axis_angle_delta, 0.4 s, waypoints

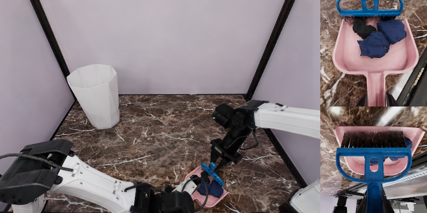R 155 -187 118, -29 41 -86, -78 -62 -3, 17. L 70 -85 47, 43 -57 -70, -79 -61 1, 23. Camera -158 -3 676, 76 1 -65, 1 -100 -1

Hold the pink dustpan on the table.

right position: -1.7 -0.1 0.0; rotation: -0.05 1.00 0.06 2.6; gripper: 0.2
left gripper: 0.0
